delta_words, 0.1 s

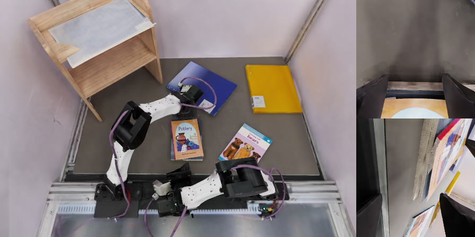R -1 926 249, -14 54 83, -9 -84 54, 67. L -8 931 528, -2 88 47, 100 3 0, 63. Camera 954, -4 87 48, 100 4 0

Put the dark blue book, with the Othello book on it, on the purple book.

R open 1 L right 5 down 11 near 36 tipnear 1 cw 1 tipright 1 close 1
